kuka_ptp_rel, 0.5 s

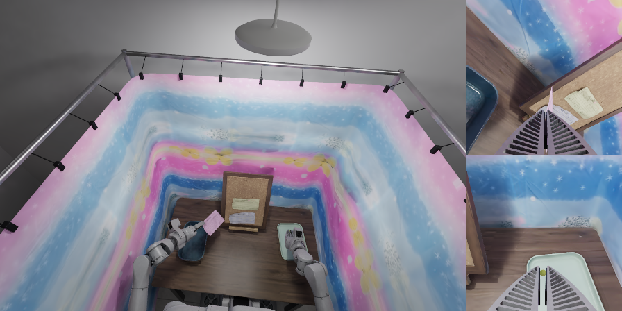R joints -86 -24 2 -130 48 -62 -32, 522 -267 167, 72 -2 -69, -2 -100 1, 8. L joints 96 28 -31 -123 -122 54 42, 475 255 272, 70 -43 -56, 25 -59 77, 1. Camera -47 70 1460, 66 4 -75, 9 -100 3

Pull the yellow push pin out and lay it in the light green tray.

R: PTP_REL {A1 -2.08, A2 -5.09, A3 0.01, A4 7.34, A5 -0.38, A6 6.73, A7 5.91}
R: GRIP(6.2)
L: PTP_REL {A1 6.34, A2 -2.02, A3 -2.03, A4 -3.28, A5 -2.34, A6 -7.19, A7 4.76}
L: GRIP(0.0)
